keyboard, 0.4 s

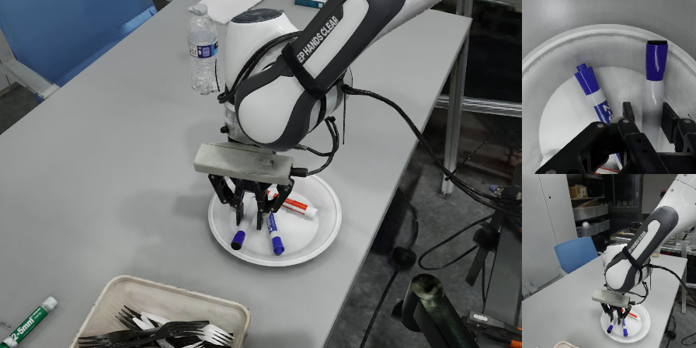R -18 702 609, -3 98 -18, -97 1 24, 31. Camera 732, 0 70 71, 100 0 0

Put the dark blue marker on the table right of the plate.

-
